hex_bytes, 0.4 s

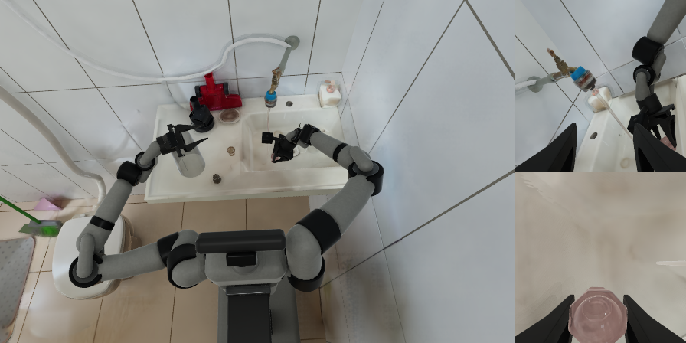R 50 1018 605, -48 87 -8, 6 12 99, 33. L -189 715 519, 94 -2 35, 30 56 -77, 39. Camera 1028, -2 88 47, 100 2 0

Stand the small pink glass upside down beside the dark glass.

C0459D55BA429C792BFFF93975E73F8FCAB797E8F3
